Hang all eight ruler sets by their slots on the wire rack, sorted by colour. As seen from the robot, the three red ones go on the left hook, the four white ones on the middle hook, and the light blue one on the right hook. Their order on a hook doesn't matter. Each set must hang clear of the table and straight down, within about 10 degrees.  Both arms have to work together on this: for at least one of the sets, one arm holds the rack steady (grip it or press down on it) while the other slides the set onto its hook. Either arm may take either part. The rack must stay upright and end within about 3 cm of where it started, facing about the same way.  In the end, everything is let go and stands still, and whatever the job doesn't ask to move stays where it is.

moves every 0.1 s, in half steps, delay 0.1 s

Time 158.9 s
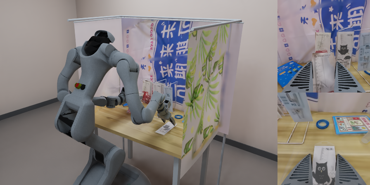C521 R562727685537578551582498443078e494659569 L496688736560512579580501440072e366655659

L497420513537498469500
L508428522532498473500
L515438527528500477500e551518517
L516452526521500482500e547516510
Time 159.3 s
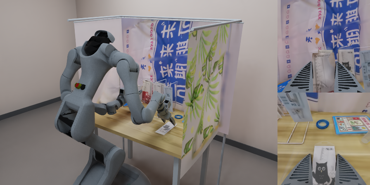C521 R562727685537578551582498443078e494659569 L496674738558482579581501441072e371657663

L515466521514500486500
L510478512508500491500
L502486509
L500492503
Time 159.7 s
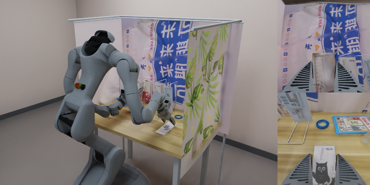C521 R562727685537578551582498443078e494659569 L498669741557471577580500441072e378659665

L498492501
L498492501
L498492501
L498494501
L500496500
L500496500
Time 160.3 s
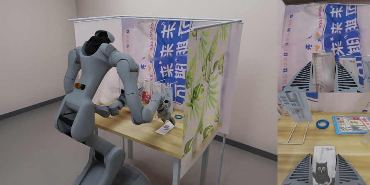C521 R562727685537578551582498443078e494659569 L498669742557471577581500441072e378659665

hold
hold
hold
hold
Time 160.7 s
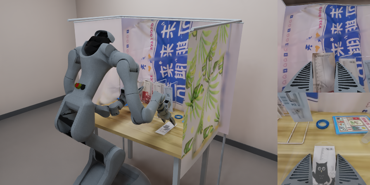C521 R562727685537578551582498443078e494659569 L498668742556470577581500441072e378659665

L506504508
L513506512
L514506514
L510506512
L509506511e511504491
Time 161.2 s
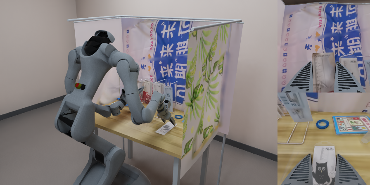C521 R562727685537578551582498443078e494659569 L500669744556470577581500441072e380659666

L509504508e510504487
L508506504
L508510504
L509510508
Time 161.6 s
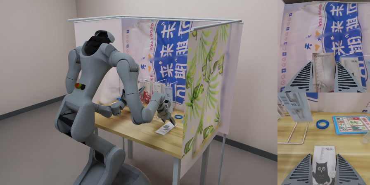C521 R562727685537578551582498443078e494659569 L501670746556470577581500441072e382660666

L508508509
L508508509
L509508508
L513506512
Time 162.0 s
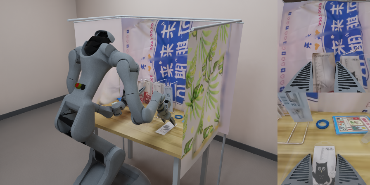C521 R562727685537578551582498443078e494659569 L502671748556470577581500441072e385660667

L517504517
L520502520
L518502519
L512500511
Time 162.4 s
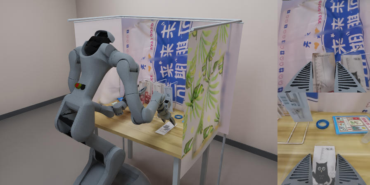C521 R562727685537578551582498443078e494659569 L505672751556470577581500441072e388660669

L505500503
hold
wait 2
R501502502497500500500
R504506505
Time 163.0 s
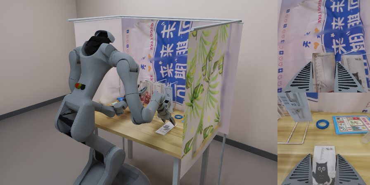C521 R562727685537578551582497443078e494659569 L506672752556470577581500441072e389660670

R505508506497500503500
R505508503
R503508503
R500510500
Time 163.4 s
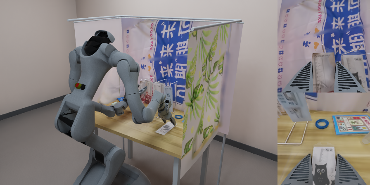C521 R563729686537579549582497443078e495660571 L506672752556470577581500441072e389660670

R500508500
R502504499e512496493
Re512496493
R506502498
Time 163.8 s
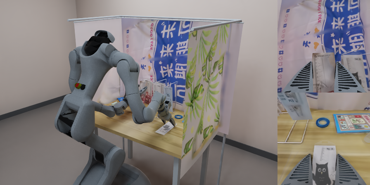C521 R562730686536579549582498443078e496659570 L506672752556470577581500441072e389660670

hold
R501504502
R500500500
R500500500
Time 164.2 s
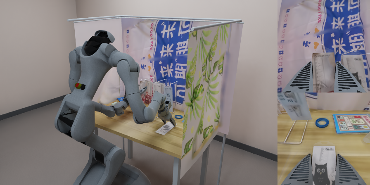C521 R563730686536579550582498443078e497659570 L506672752556470577581500441072e389660670

hold
hold
hold
R500502497 L500502500500500500515
R500504497 L499502498500500500515
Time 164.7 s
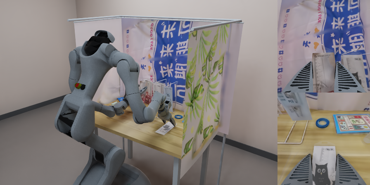C521 R562730686536579550582498443078e497659570 L506672752556470577581500441074e388660670

R500502497500500500495 L490508488492500506509
R499502498500500500495 L482514476485500513500
R497502497500500500494 L457528468473496520500
R499500498500500500494 L436536465467492525500
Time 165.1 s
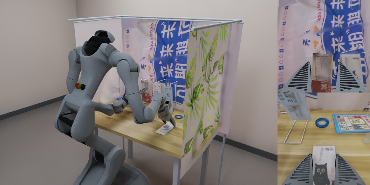C521 R563730686537579549582497443073e497659570 L504673749557479579581499441085e382659665

R497500497500500500494 L410528492473482520500
R496500498500500500494 L391516526480474514500
R497502497500500500494e508496491 L401506544488474507500
R499502498500500500495e511496491 L420500541493476504500
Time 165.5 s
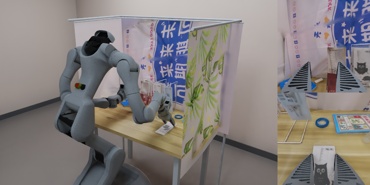C521 R562730685537579549582497443067e497659570 L487676751548498588588499452085e370656654

R500490497500500500495 L440500535497482503500
R502480499500500500507 L454500526497486503500
R492474509 L475504513498492501500e502498480
R483474520 L488504505e503500479
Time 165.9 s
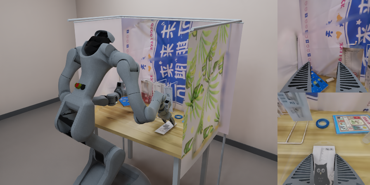C521 R562728685537579549582497443067e498659569 L477675757537501593593499463085e368655651

R470480539500498500500 L496504501
R459490548500496500500e500506531 L496502501
R457494552501496502500e500504531
R464494551502496499500
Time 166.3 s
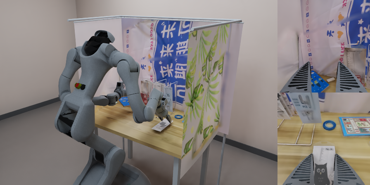C521 R555726692535579549583497445067e496660575 L476675757537501593593499463085e369655649

R463494555
R464494554502498499500
R464496554
R464500551500498500500
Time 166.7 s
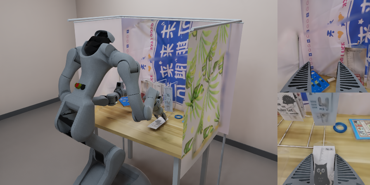C521 R546726702534579550585497447067e494661581 L476675757536501593593499464085e369655648

R478504536 Le503500487
R494508521 Le503500487
R502506509
R501504504
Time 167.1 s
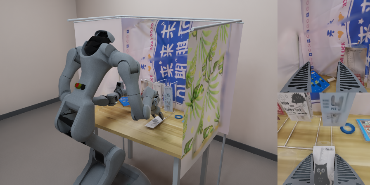C521 R542728707534580550585497448067e492661586 L475676757536501593593499464085e369655647

hold
hold
hold
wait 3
R501502502500498500514
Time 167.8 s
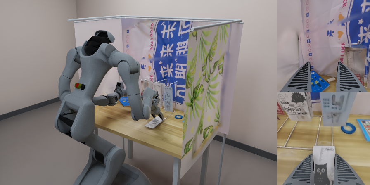C521 R542728708534579551585497448067e492661586 L476675757536501593593499464085e369655647

R501504502500498500511
R503508500500500500507
R500512500
R499508498
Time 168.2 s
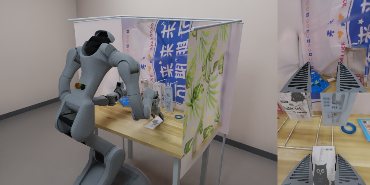C521 R542729708534579551585497448076e493661586 L476675757536501593593499464085e369655647

R500504497
R499504498500500500495
R499504498500500500495
R497504497500500500494
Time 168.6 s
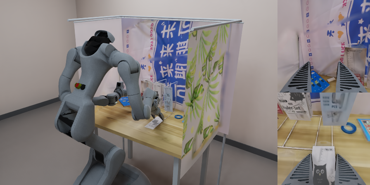C521 R542730708534579551585497448073e493661586 L476675757536501593593499464085e369655647

R497502497500500500494
R493482495505500496494
R491464495510500494494
R484442500519500489495
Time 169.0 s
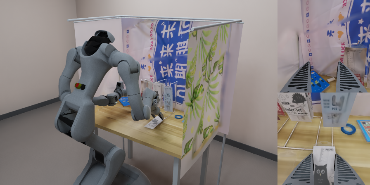C521 R542727708535577553585497448068e492661583 L476675757536501593593499464085e369655647

R478428502527500482495
R467422507534500479507
R464424510536500478500
R461424512539500478500
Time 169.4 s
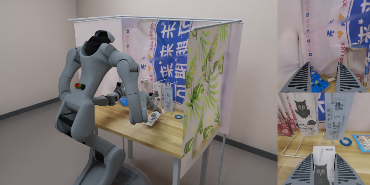C521 R537711710545559567585496447068e488660569 L476675757536501593593499464085e369655647

R462424514539502478500
R463426512539502478500e462488464
R466426513539502478500
R460426515537500479500
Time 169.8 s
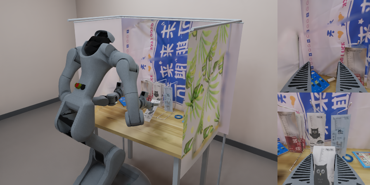C521 R530694714553529580584496446068e482657559 L476675757536501593593499464085e369655647

R463424515539500478500
R475422521540502477500
R485420526540502477500
R500428531536502480500
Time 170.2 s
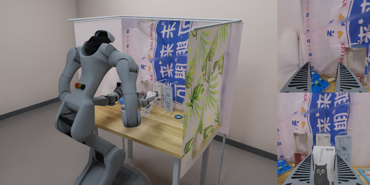C521 R522679716555498583583497445068e478658562 L476675757536501593593499464085e369655647

R510438534531500484500e492516572
R514452530524500488500e492510565
R516464523518502490500
R513478512510502494500
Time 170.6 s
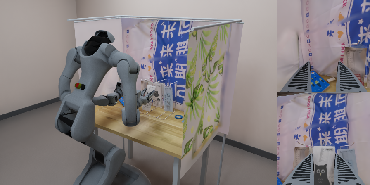C521 R523669722554477581583498444068e477660574 L476675757536501593593499464085e369655647

R511488507
R506494500
R506494500
R504496499
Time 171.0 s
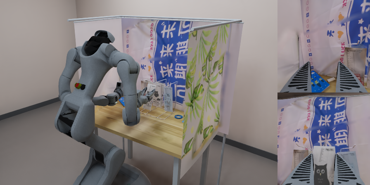C521 R524667723554473580583498444068e477661577 L476675757536501593593499464085e369655647

R504496499
R504496499
R503498500
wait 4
R505498509
R509498516
R510502518
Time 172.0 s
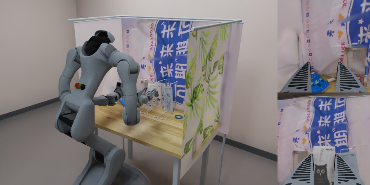C521 R524666724554473580583498444068e478661578 L476675757536501593593499464085e369655647

R510506515
R510506512
R509504511e491500511
R509508511e489500515
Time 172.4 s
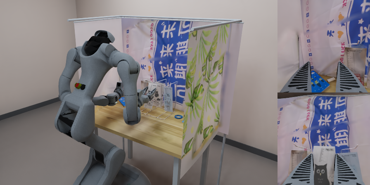C521 R527667726554472580583498444068e478661581 L476675757536501593593499464085e369655647

R505512512
R503512513
R507508515
R509508514
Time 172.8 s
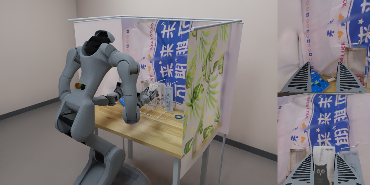C521 R528669728554473580583498444068e477661585 L476675757536501593593499464085e369655647

R507510512
R511506517
R514504520
R515502521
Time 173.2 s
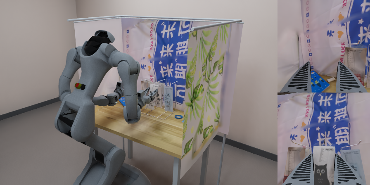C521 R530670731554473580583498444068e478661588 L476675757536501593593499464085e369655647

R515502521
R509500514
R504500505
hold
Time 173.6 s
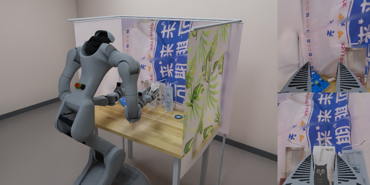C521 R532670734554473580583498444068e480661592 L476675757536501593593499464085e369655647

hold
R502504499498500501519
R502504499498500501519
R494510490494500505513
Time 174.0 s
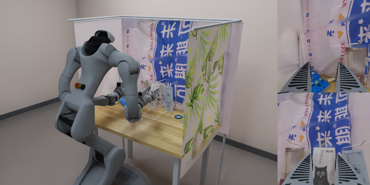C521 R532670734554472580583498444078e479661591 L476675757536501593593499464085e369655647

R487518482486500509500
R475526467478500514500
R466532453471500519500
R453536438471502519500
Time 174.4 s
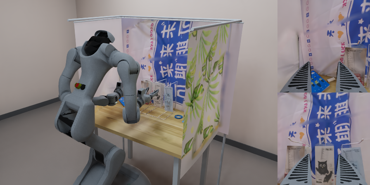C521 R530672731555484582583499444085e476661581 L476675757536501593593499464085e369655647

R445534429473502518500
R448530432478504514500
R453524441485504510500
R458516457491502505500
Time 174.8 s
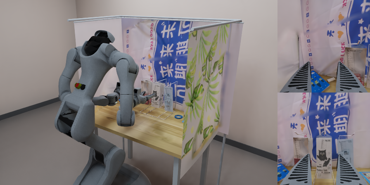C521 R521676719558503581581498442085e469657565 L476675757536501593593499464085e369655647

R467510467493502504500e467482473
R480506483e476488487
R491506492
R497502497
